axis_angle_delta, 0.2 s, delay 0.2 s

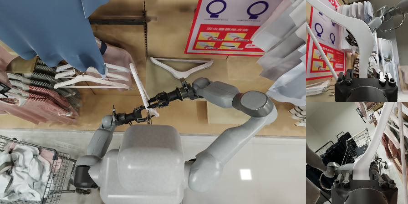R 363 -2 235, -27 93 -26, 84 10 -54, 45. L 362 -28 128, 21 -93 28, -97 -23 -4, 56. Camera -9 -47 1312, 34 2 -94, 2 -100 -1

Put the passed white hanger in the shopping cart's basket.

right position: 0.0 0.0 0.0; gripper: 0.0
left position: 0.1 0.0 0.1; rotation: 0.82 -0.48 -0.32 0.1; gripper: 1.4
